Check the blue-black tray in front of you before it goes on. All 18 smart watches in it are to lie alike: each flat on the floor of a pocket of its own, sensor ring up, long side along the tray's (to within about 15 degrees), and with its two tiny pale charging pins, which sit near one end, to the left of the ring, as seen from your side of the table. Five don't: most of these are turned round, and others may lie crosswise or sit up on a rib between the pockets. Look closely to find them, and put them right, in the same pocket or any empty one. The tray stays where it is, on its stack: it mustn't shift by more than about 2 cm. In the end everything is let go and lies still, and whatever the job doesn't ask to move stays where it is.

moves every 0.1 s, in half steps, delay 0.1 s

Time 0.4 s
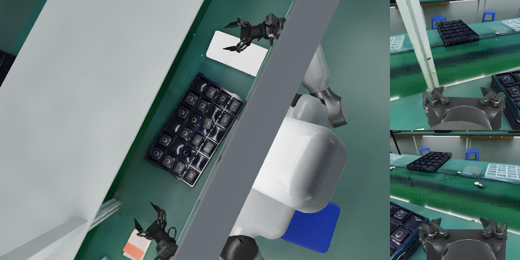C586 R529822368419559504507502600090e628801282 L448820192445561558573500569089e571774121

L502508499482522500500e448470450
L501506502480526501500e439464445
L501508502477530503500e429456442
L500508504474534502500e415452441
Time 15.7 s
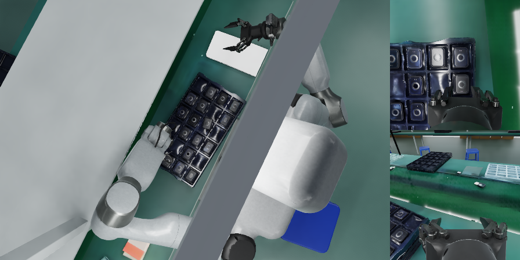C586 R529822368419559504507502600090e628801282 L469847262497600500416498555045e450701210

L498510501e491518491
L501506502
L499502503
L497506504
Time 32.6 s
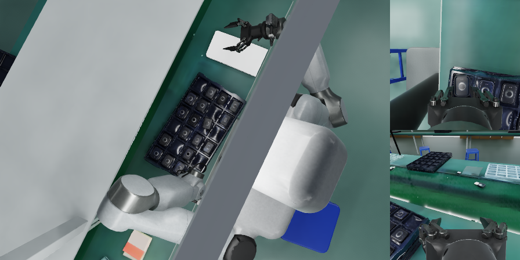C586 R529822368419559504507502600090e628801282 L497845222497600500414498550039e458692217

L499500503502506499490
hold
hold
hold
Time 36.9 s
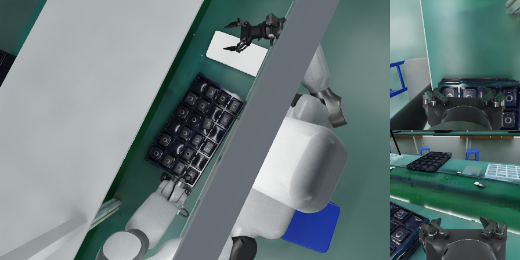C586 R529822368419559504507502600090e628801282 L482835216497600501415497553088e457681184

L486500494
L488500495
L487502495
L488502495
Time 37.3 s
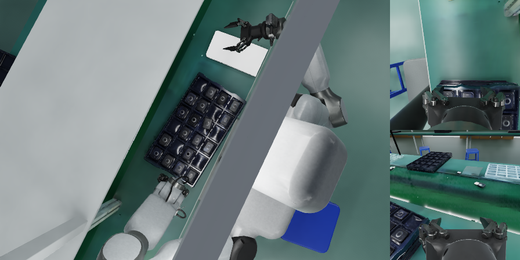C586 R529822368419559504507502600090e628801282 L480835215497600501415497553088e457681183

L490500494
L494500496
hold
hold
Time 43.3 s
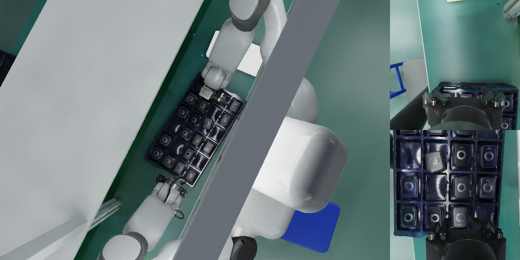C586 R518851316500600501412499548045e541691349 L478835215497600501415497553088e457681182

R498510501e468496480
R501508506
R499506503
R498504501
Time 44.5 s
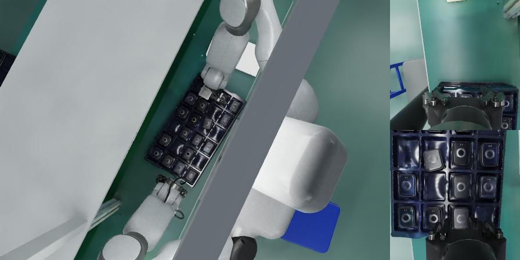C586 R517852317500600501412500548039e536690345 L478835215497600501415497553088e457681182

hold
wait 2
R502494499
R502490499
R501484497
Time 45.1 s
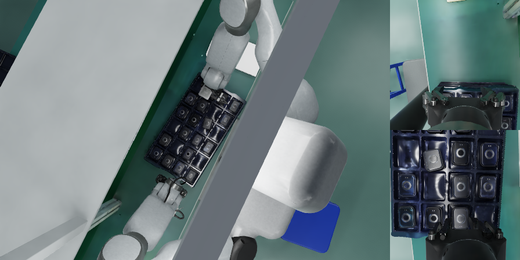C586 R517852317500600501412500548039e536688345 L478835215497600501415497553088e457681182

R501480497
R500478500500484500490
R501480502500466500490
R501488502501450502490
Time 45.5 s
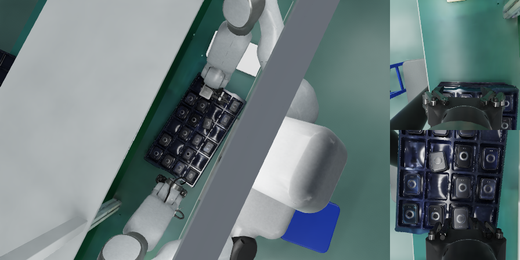C586 R517848316500600501407500537039e536684342 L478835215497600501415497553088e457681182

R501494502502438499490
R505498502502416499490
R503500505502396499490e468486462
R506500508504392498490e474490470
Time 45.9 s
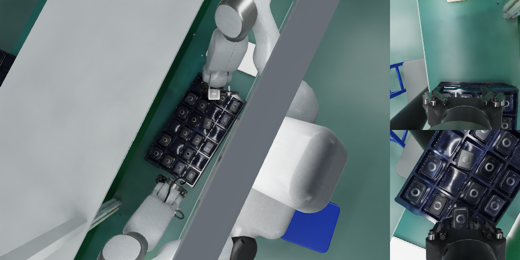C586 R518847314499600500403499476039e530680334 L478835215497600501415497553088e457681182

R500500504503394501490
R503500505502394499490
R504500504502392499490e488496484
R502500508502390499490e500500500
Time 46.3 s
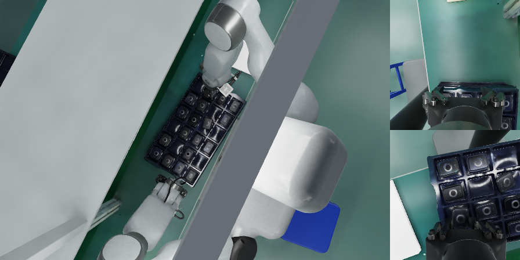C586 R520847314499600500452500413039e524678326 L478835215497600501415497553088e457681182

R497500499500394500490
R496500500501394502490
R503502501502392499490e489500487
R504502503502392499490e498502501
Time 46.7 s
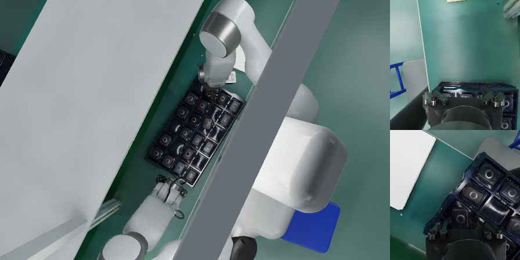C586 R522847315500600500531500405039e521678322 L478835215497600501415497553088e457681182

R495500498498396501490
R499500498500412500490
R501502502502430499490e497502499
R504502500499464498490e512502519
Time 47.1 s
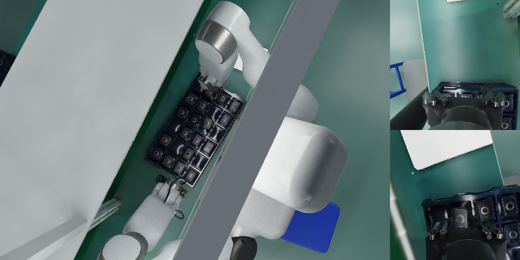C586 R522847316500600500584500446039e519678320 L478835215497600501415497553088e457681182

R498502492496494500490
R496500497
hold
hold
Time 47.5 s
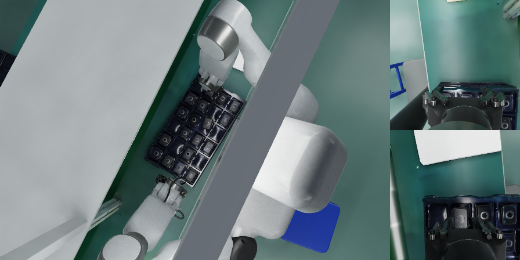C586 R522847316500600499585499448039e520678322 L478835215497600501415497553088e457681182

hold
R499504498
R501508497
R501512497e524516548
R501510497e536516560
R496508493
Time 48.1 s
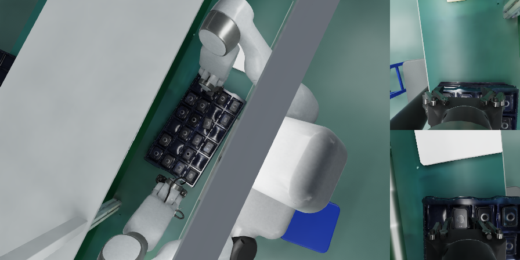C586 R522849316501600499586499448039e522680326 L478835215497600501415497553088e457681182

R498508496
R500510500e521520539
R500512500e527522545
R499510494
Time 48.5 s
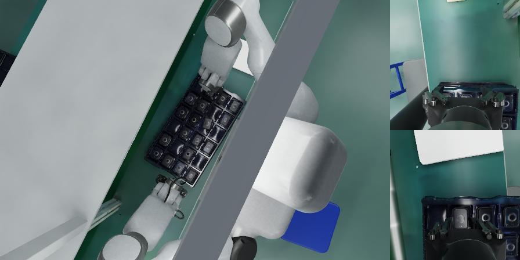C586 R522850316500600499585499448039e526682333 L478835215497600501415497553088e457681182

R501510497
R500510500
R500510500e511516522
R500506500e516514523
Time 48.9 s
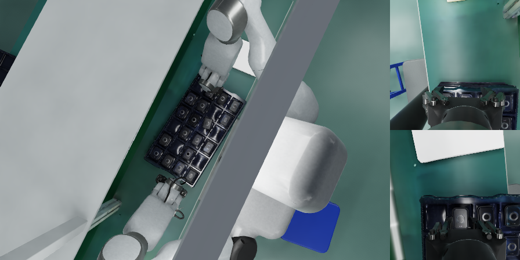C586 R522852316500600499586499448039e527685336 L478835215497600501415497553088e457681182

R500504496
R502502499500500500514
R501502502500500500506
Re511506513
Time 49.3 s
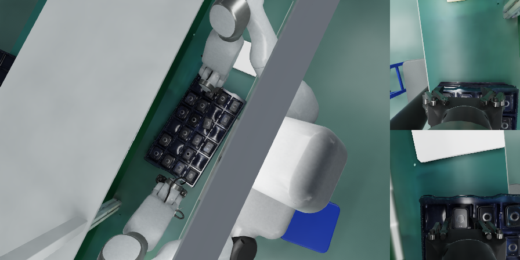C586 R522852315500600498585499448046e529686339 L478835215497600501415497553088e457681182

Re510506511
hold
hold
hold
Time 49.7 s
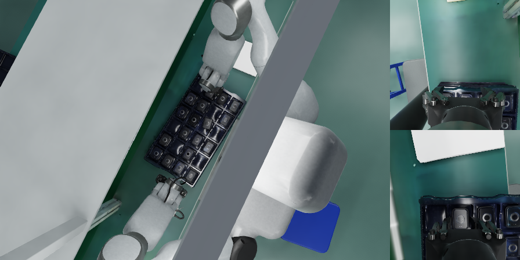C586 R522852315500600498585499448045e530686339 L478835215497600501415497553088e457681182

R500492500
R500486500
R500478500
R502474499
R500466473505492497500e512476488
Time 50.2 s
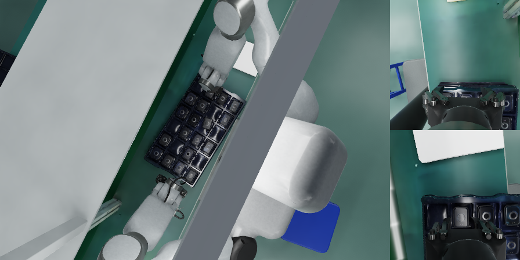C586 R521849315500600498585499448045e531683338 L478835215497600501415497553088e457681182

R497458448509484496500e491472469
R488466426504484498500
R489476428503486496500
R492480426504486496500
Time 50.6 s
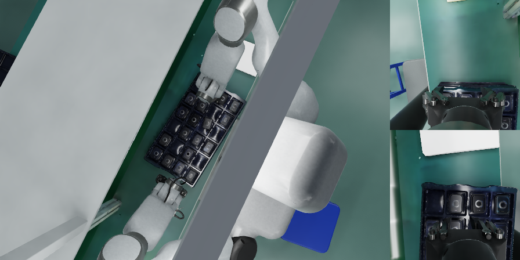C586 R520842304502600503589499455045e528680332 L478835215497600501415497553088e457681182

R496488446503488496500
R499496445503488496500
R499500445504492496500
R498502441503490496500
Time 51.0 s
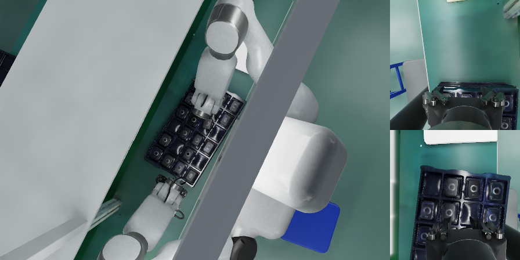C586 R518841293504600506592499461045e521680326 L478835215497600501415497553088e457681182

R498502454503490496500
R498502465501492497500
R498504474501494497500e479518493
R501506479503494496500e479520495
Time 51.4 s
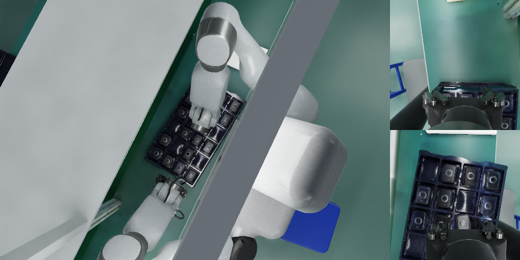C586 R517841286506600508594497466045e515683320 L478835215497600501415497553088e457681182

R499506480504494498500
R501504484502494499500
R501504488
R502504490501496497500
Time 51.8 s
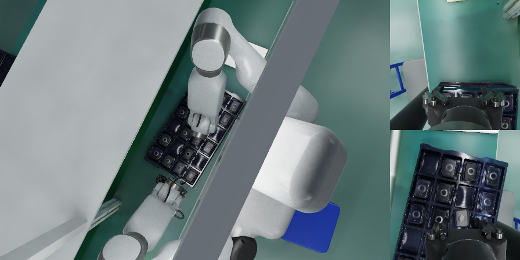C586 R517842282506599509595497469045e512685318 L478835215497600501415497553088e457681182

R500504491
R502502490501496497500
R503502492
R504502496e496510504
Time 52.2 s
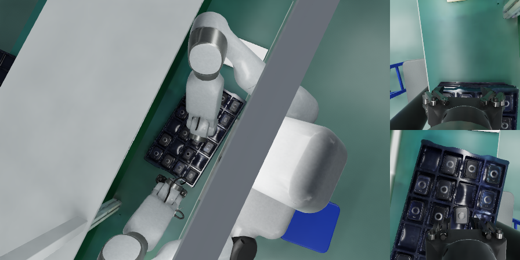C586 R516843280507599510596496471045e510686317 L478835215497600501415497553089e457681182

R504500500e497510508
hold
hold
hold
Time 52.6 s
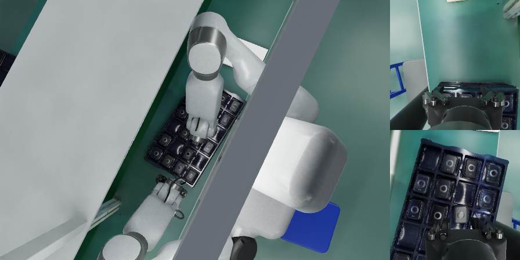C586 R517843280507599510596496471045e510687317 L478835215497600501415497553089e457681182

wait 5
R500504500
R502508499
R500512500
R498512501
R498510501502502499500
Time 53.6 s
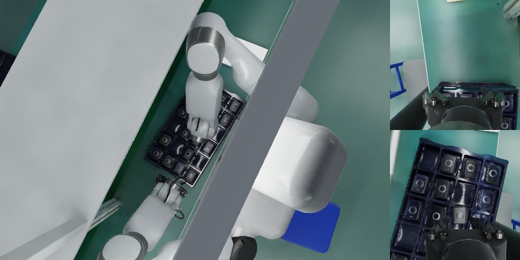C586 R518844280508599510596496471045e509688318 L478835215497600501415497553089e457681182

R498510501
R498512501e493518508
R500512500e495518512
R499510498
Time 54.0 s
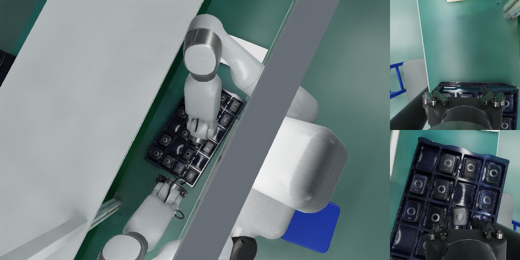C586 R518846280508599511596495471045e507691318 L478835215497600501415497553089e457681182

R496510502
R495510503
R496510502
R498510501
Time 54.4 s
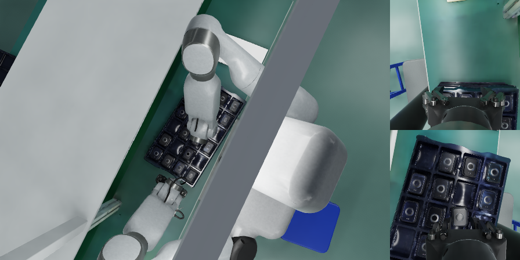C586 R518848280508599511596495471045e507693319 L478835215497600501415497553089e457681182

R498508501
R496510502
R496512502
R496510502
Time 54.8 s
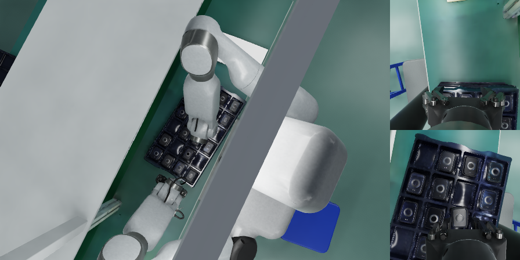C586 R518850281508599511596495471045e506695319 L478835215497600501415497553089e457681182

R496506502
R496504500e500508509
R496502500501500502484e503508510
R497500499499502503484
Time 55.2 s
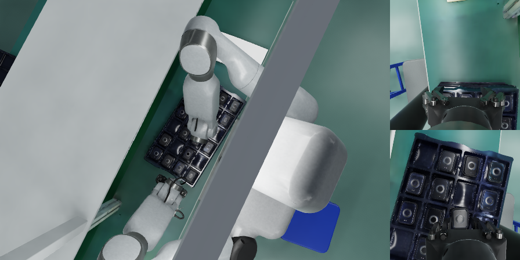C586 R518851281508599511596496471040e505696319 L478835215497600501415497553089e457681182

R497500499498502501489
R502500499500500500491
R496500502500500500491
R498500501500500500491
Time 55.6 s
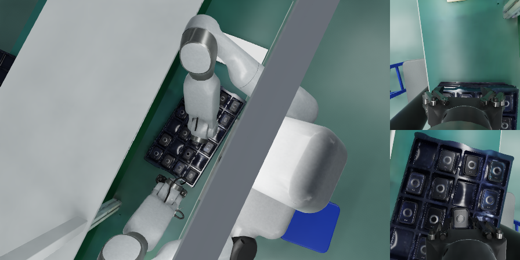C586 R518851281508599510596495471039e506696320 L478835215497600501415497553089e457681182

hold
hold
hold
hold
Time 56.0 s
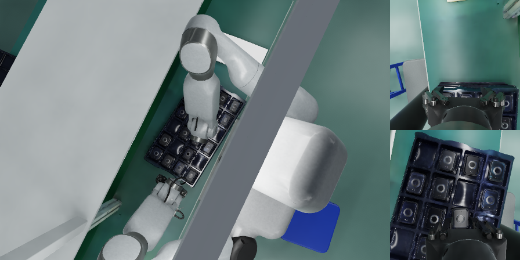C586 R518851281508599510596496471039e506696320 L478835215497600501415497553089e457681182

R500494500
R500490500
R502482499
R502478499
R496478493489500496490
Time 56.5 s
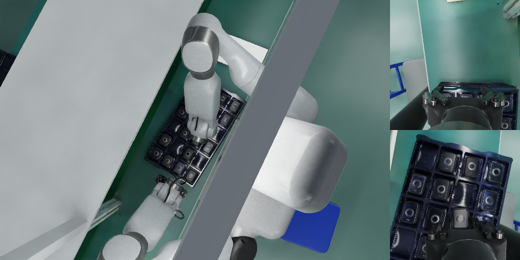C586 R518848281508599511596496471039e508694322 L478835215497600501415497553089e457681182

R491482487479502495490
R481482489477504494490e539476534
R481482489477504494490e537478529
R483490497492532497490
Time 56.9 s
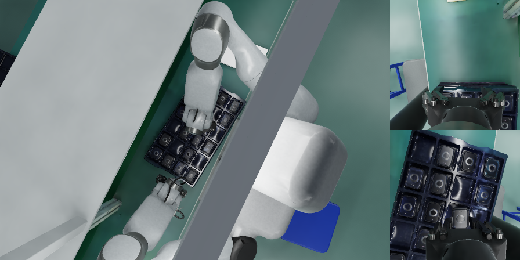C586 R517844277514599494595485472039e514691327 L478835215497600501415497553089e457681182

R492498502504558498490
R499500498509582496490
R503500496512602492490e504500504
R504500496512608492490e501496497
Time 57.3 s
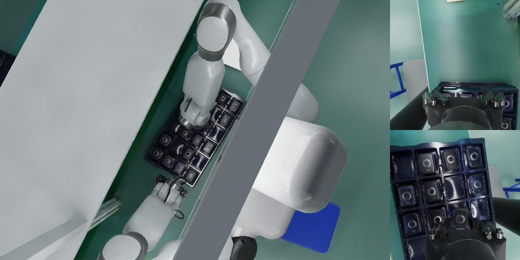C586 R515844276513599492563485423039e517691332 L478835215497600501415497553089e457681182

R500500504517612494490
R503500505516612492490
R504500503516608492490e512518525
R503500501514606493490e515528535
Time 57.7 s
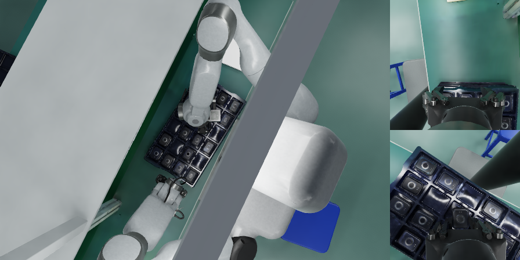C586 R513844276511599495483497401039e519692334 L478835215497600501415497553089e457681182

R505500493510606493490
R505500497512606492490
R504500496512606492490
R504500494513606494490
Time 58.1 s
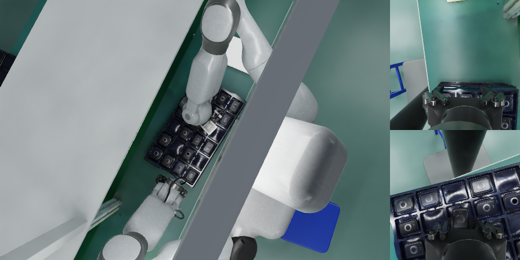C586 R511844277512599495417507445039e522699341 L478835215497600501415497553089e457681182

R503500492513606494490
R506500490510606493490e498508501
R504502489510608493490e475456459
R498502510517598494490e464438440
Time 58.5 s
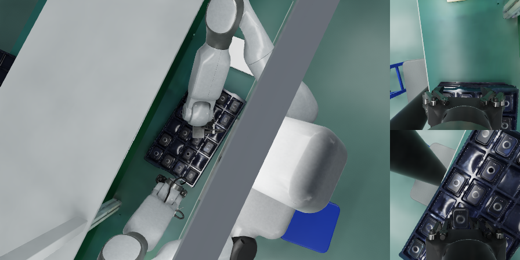C586 R512844275513599492402514513039e523703344 L478835215497600501415497553089e457681182

R497502517519592493490e474458457
R496502520524558499490e461464443
R496504515527520505490
R501506506524496504490
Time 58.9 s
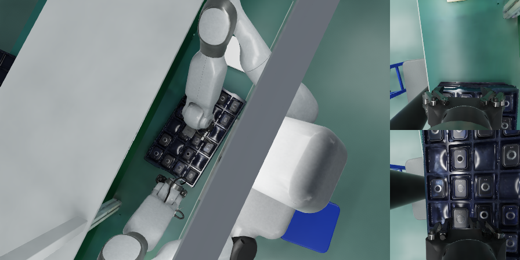C586 R511845279511599501416509554039e516696334 L478835215497600501415497553089e457681182

R504506500521494503490e439472399
R505504497513496500490e459474422
R501500506507494501490
R500500504
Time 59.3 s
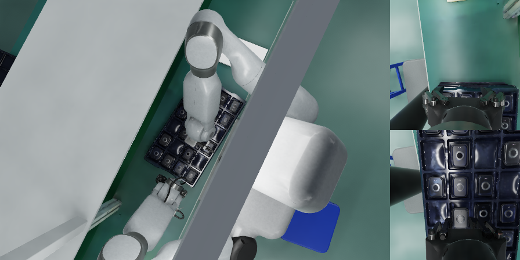C586 R511845278511599510415504552039e509693322 L478835215497600501415497553089e457681182

hold
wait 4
R498504501
R497508499
R499512498
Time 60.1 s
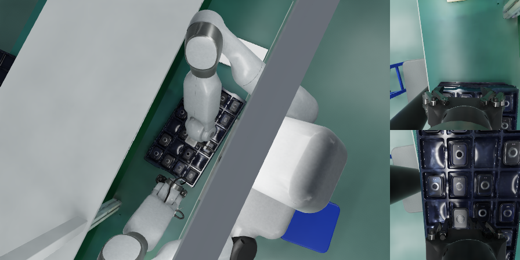C586 R511846279510599511415503552039e508693321 L478835215497600501415497553089e457681182

R501510497e488500481
R501510497e488500481
R500510500
R499512498
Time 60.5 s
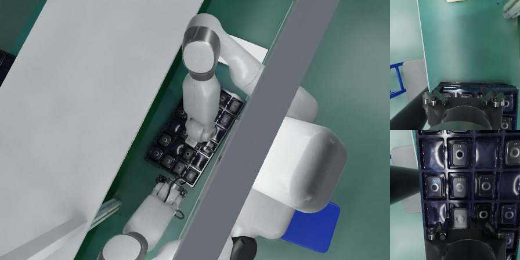C586 R511847278510599511415503552039e507694319 L478835215497600501415497553089e457681182

R499510498
R500510500
R500510500
R502510499
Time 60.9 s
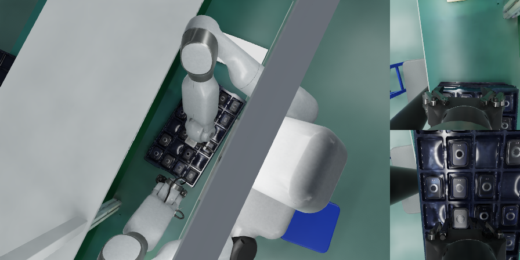C586 R511849278510599511415503552039e506695319 L478835215497600501415497553089e457681182

R500512500
R500510500
R500510500
R500512500
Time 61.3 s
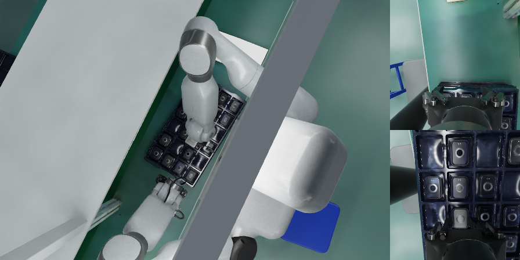C586 R511851278510599511415503552039e505697319 L478835215497600501415497553089e457681182

R500510500
R502506499
R500504500e500512509
R500502500500500500514e500510509
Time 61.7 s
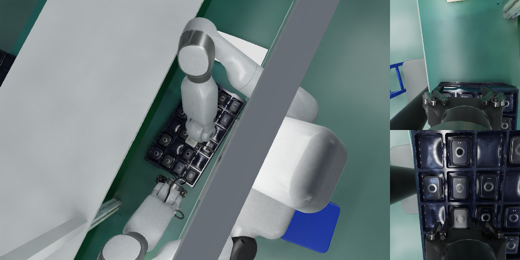C586 R511852279510599511415503552039e504698319 L478835215497600501415497553089e457681182

R501502497500500500506
hold
hold
hold
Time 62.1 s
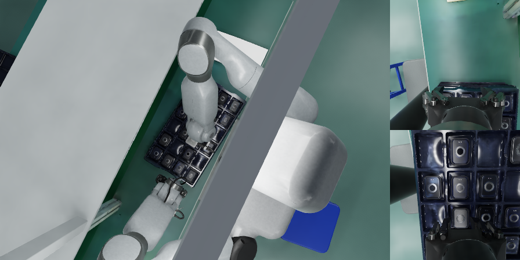C586 R511852279510599511415503552045e504699320 L478835215497600501415497553089e457681182

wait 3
R501492502
R501486502
R500478500
R502474499
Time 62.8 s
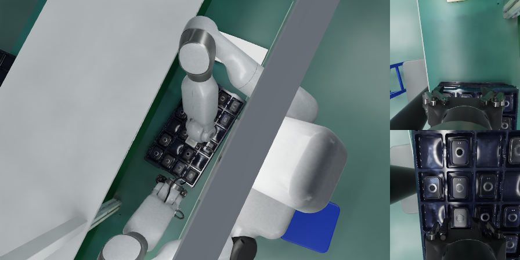C586 R511850279510599511415503552045e506697321 L478835215497600501415497553089e457681182

R508466521498500501540
R517460543496500502540
R523462560497502504533
R526466565497502504514e566434521
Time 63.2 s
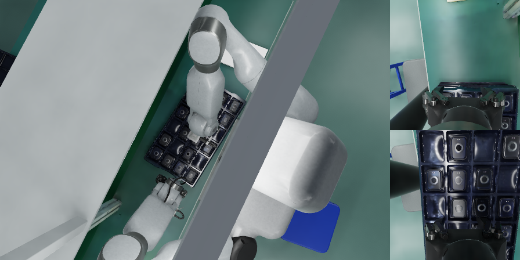C586 R514843285508599510414502551084e514689325 L478835215497600501415497553089e457681182

R527470563496502504505e564430504
R523474573
R527478572499502503500
R527482567497504504500
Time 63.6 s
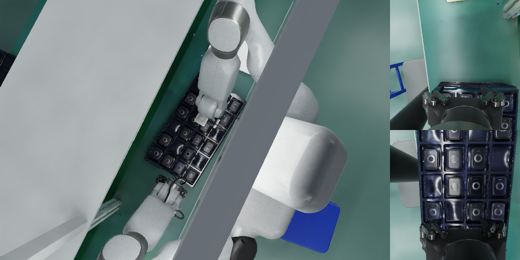C586 R518839299506600507414501550088e527678329 L478835215497600501415497553089e457681182

R528486566496504502500e555458499
R528490566496504502500e550460493
R528490575499502503500
R528494566
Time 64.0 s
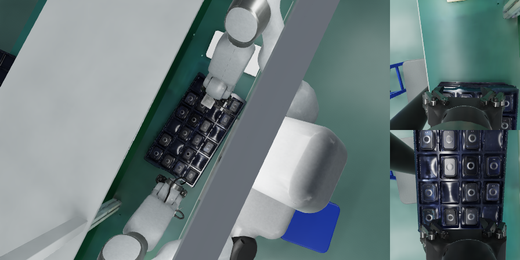C586 R524837312504600504414501551088e538673332 L478835215497600501415497553089e457681182

R525498559499504503500
R518500549e556498528
R515498539498502501500e555504531
R509498527
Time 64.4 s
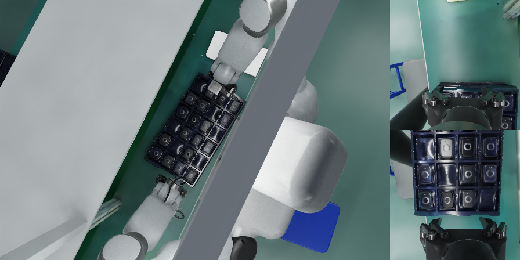C586 R528837322503600504414501551088e548671336 L478835215497600501415497553089e457681182

R507500523497502504500
R507502519e539506521
R506502517e541510524
R503500510497502504500
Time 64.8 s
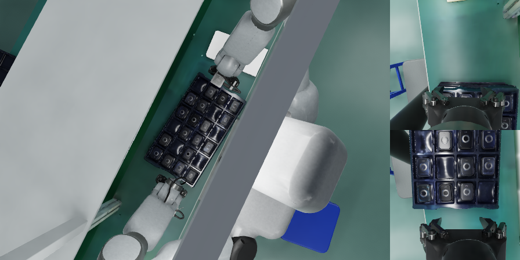C586 R529837326502600503414500552088e554672339 L478835215497600501415497553089e457681182

R503500510
R504500509
R503500510e532508515
R504500509e539512521
